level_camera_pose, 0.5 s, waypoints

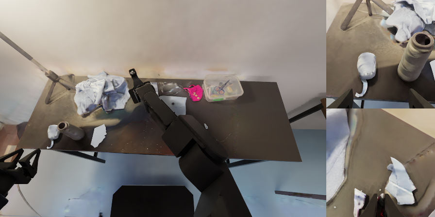R -127 639 392, -29 80 52, 87 0 49, 7. L -453 510 83, 0 50 87, 100 0 0, 55. Camera 659, -1 90 43, 100 2 0
R468660348471580552587500549007 L387627271500550587600500500055

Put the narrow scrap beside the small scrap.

R468660348471580552587500549018 L387627271500550587600500500056
